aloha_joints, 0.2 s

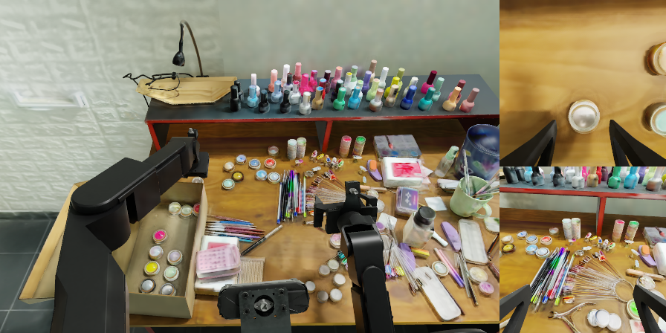R joints -4 6 -1 -121 -5 -1 53, 446 -227 158, 95 1 -32, 1 -100 1, 99. L joints 75 -13 -96 41 94 21 -56, 656 141 45, 26 -5 -96, -13 -99 1, 51. Camera -42 19 855, 66 -4 -75, -9 -100 -2
[1.308, -0.232, -1.671, 0.724, 1.647, 0.367, -0.980, 0.51, -0.064, 0.098, -0.021, -2.108, -0.091, -0.011, 0.926, 0.99]

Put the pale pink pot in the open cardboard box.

[1.293, -0.227, -1.670, 0.720, 1.646, 0.368, -0.962, 0.52, -0.064, 0.098, -0.021, -2.108, -0.091, -0.011, 0.926, 0.99]
